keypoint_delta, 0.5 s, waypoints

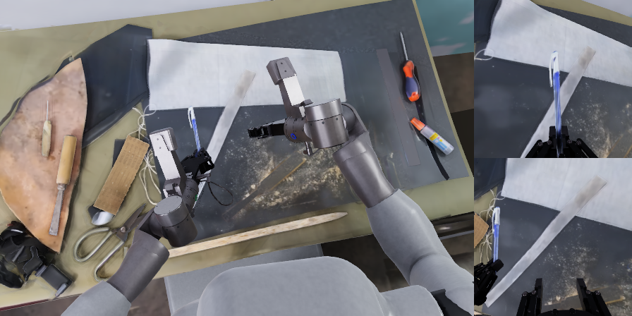R 58 1134 328, -43 88 20, 88 35 34, 45. L -87 1187 286, 16 69 71, 93 -35 14, 6. Camera 1301, 0 97 22, 100 0 0

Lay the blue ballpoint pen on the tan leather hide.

R695521507524522482524501514 L322482465480533468489519475
